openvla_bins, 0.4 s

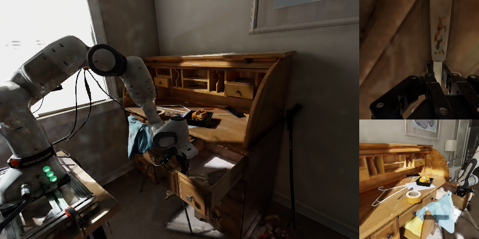R 40 311 927, 14 92 37, 15 -38 91, 14. Camera 666, -7 -92 -38

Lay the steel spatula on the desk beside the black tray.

123 68 111 129 143 134 0
